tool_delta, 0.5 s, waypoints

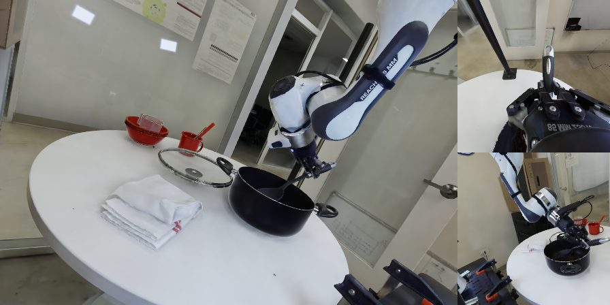R 351 146 753, 69 57 43, 53 0 -85, 26. Camera 315, 10 24 97, 93 -38 0

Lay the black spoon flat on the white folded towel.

R559499420503482498474
